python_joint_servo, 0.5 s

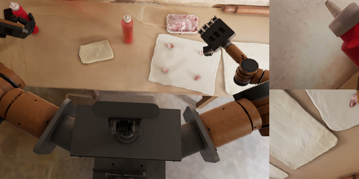R joints 99 -39 51 110 -40 -32 -121, 491 -429 131, 13 -38 -92, -99 -1 -14, 60, tips -95 -71 151, -110 -133 154, -87 -153 151, -38 -90 42, -19 -109 35. L joints -75 -18 -121 40 -124 -113 27, 588 653 151, 99 3 -14, 3 -100 0, 53, tips -93 71 151, -112 135 150, -78 141 149, -37 90 43, -19 109 34. Camera -147 -21 1189, 30 1 -95, 5 -100 1
right.servo_j([1.728, -0.674, 0.886, 1.918, -0.703, -0.563, -2.117])
right.gripper.move(0.060)
right.move_thumb(-0.095, -0.071, 0.151)
right.move_index(-0.110, -0.133, 0.154)
right.move_middle(-0.087, -0.153, 0.151)
right.move_ring(-0.038, -0.090, 0.042)
right.move_little(-0.019, -0.109, 0.035)
left.servo_j([-1.310, -0.322, -2.119, 0.692, -2.161, -1.965, 0.464])
left.gripper.move(0.053)
left.move_thumb(-0.093, 0.071, 0.151)
left.move_index(-0.112, 0.135, 0.150)
left.move_middle(-0.078, 0.141, 0.149)
left.move_ring(-0.037, 0.090, 0.043)
left.move_little(-0.019, 0.109, 0.034)

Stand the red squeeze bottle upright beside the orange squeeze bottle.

right.move_thumb(-0.094, -0.072, 0.151)
right.move_ring(-0.038, -0.091, 0.042)
left.servo_j([-1.311, -0.324, -2.116, 0.695, -2.164, -1.962, 0.469])
left.gripper.move(0.033)
left.move_thumb(-0.093, 0.072, 0.150)
left.move_index(-0.112, 0.133, 0.142)
left.move_middle(-0.075, 0.134, 0.142)
left.move_ring(-0.037, 0.091, 0.043)
left.move_little(-0.019, 0.109, 0.035)
